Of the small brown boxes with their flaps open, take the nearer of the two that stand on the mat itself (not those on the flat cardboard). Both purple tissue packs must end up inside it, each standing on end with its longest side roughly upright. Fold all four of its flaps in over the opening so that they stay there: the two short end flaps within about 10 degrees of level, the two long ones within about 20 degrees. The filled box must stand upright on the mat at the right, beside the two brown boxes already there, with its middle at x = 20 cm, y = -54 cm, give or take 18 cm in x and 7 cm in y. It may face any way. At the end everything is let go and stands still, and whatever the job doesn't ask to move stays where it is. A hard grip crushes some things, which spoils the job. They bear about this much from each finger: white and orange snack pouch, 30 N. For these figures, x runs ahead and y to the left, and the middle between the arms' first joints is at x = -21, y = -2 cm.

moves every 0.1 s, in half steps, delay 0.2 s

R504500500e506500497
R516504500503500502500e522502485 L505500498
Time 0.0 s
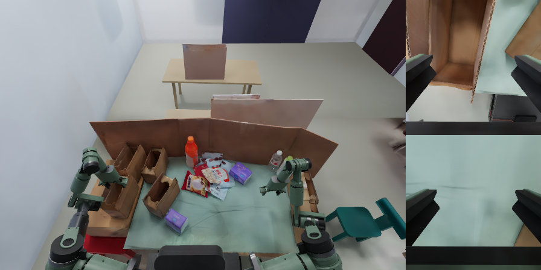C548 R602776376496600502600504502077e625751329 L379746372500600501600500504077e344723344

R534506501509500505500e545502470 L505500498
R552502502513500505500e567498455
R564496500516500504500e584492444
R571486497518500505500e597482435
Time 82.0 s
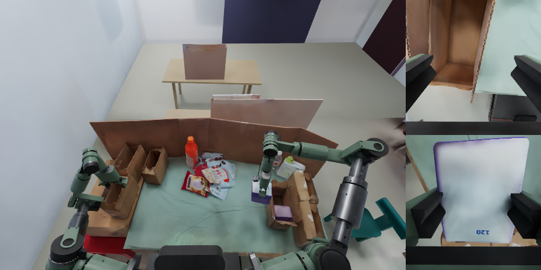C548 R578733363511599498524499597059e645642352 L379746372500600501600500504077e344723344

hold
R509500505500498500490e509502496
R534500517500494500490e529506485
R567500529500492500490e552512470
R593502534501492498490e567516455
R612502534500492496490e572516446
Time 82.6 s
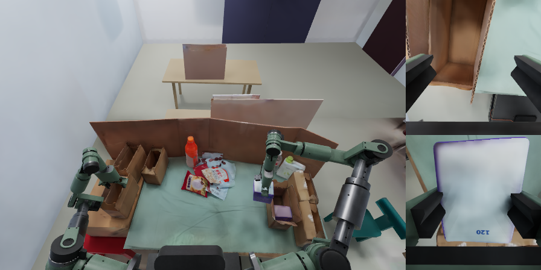C548 R583733365511599498520500598059e648643349 L379746372500600501600500504077e344723344

R619502526498492495490e569516443
R611502515498492496490e562516443
R590504507498494496490e548512451
R556502502e528508470
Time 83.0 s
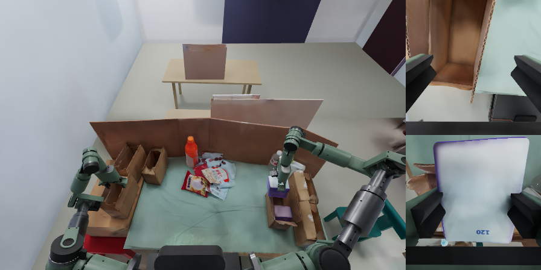C548 R608734372514599498510500599059e663646338 L379746372500600501600500504077e344723344

R522500498e511504488
hold
hold
hold
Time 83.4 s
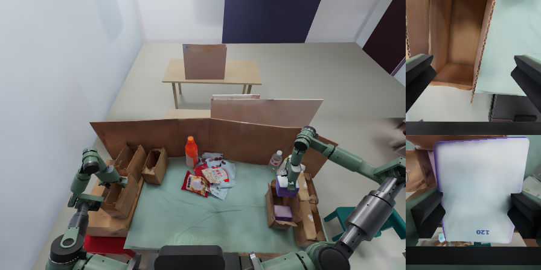C548 R616734372516599498510500599059e668648333 L379746372500600501600500504077e344723344

hold
R499512502
R499524502
R502528501
R502528501
R500526500
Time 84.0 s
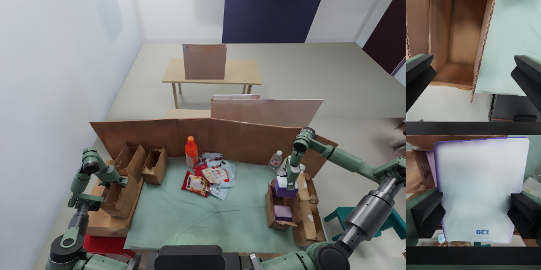C548 R616737373515599498510500600059e668649333 L379746372500600501600500504077e344723344

R500526500
R500528500
R502528501
R500528500
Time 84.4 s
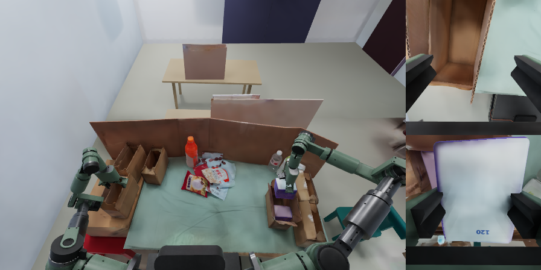C548 R616742373515599498510500600059e668650334 L379746372500600501600500504077e344723344

R500528500
R500522500
R501518498
R496516500
